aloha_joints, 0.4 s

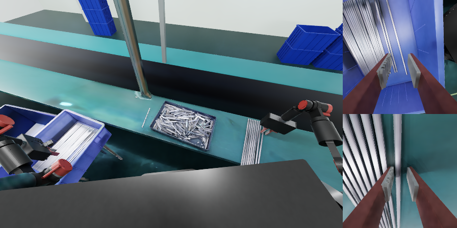R joints 130 -37 -108 -48 52 90 12, 408 -679 16, 1 0 -100, -58 -81 -1, 21. L joints -110 -78 52 -90 -4 113 79, 378 644 67, 9 -8 -99, -66 -75 0, 25. Torso joints 567. Base. Head -6 54. Camera 106 -7 743, 58 -5 -81, -9 -100 0
[-1.926, -1.361, 0.902, -1.579, -0.064, 1.967, 1.387, 0.36, 2.269, -0.645, -1.890, -0.840, 0.906, 1.568, 0.217, 0.29, 0.567, 0.000, 0.000, 0.000, -0.098, 0.948]

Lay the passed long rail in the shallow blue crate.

[-1.926, -1.361, 0.902, -1.579, -0.064, 1.967, 1.387, 0.37, 2.266, -0.645, -1.892, -0.835, 0.904, 1.566, 0.216, 0.00, 0.567, 0.000, 0.000, 0.001, -0.098, 0.946]
